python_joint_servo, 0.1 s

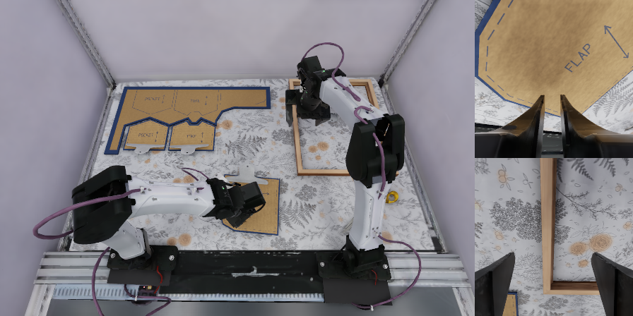R joints 15 123 106 -54 5 12, 451 -183 96, 33 2 -94, 6 -100 0, 87. L joints -69 93 51 -35 -17 -108, 131 8 37, 33 -11 -94, 60 -74 30, 15. Camera -126 1 855, 49 4 -87, 4 -100 -2
right.servo_j([0.258, 2.141, 1.854, -0.937, 0.084, 0.203])
right.gripper.move(0.087)
left.servo_j([-1.202, 1.615, 0.898, -0.617, -0.288, -1.877])
left.gripper.move(0.015)

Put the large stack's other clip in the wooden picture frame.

right.servo_j([0.440, 2.081, 1.789, -1.021, 0.133, 0.416])
left.servo_j([-1.224, 1.624, 0.914, -0.634, -0.280, -1.866])
left.gripper.move(0.016)
